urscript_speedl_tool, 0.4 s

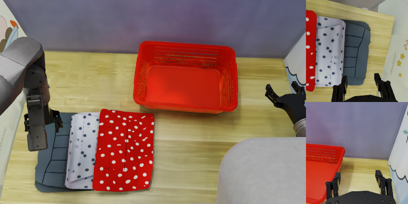R 379 762 434, -14 27 95, 99 2 14, 72. L -303 782 306, -16 97 -20, -96 -20 -20, 57. Camera 980, 0 89 45, 100 0 0

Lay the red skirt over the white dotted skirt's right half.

speedl(in_tool([0.000, 0.000, 0.000, 0.00, 0.00, 0.00]), a=5) # right
rq_move(0) # right
speedl(in_tool([0.000, 0.001, 0.000, 0.00, 0.00, 0.00]), a=5) # left
rq_move(54) # left
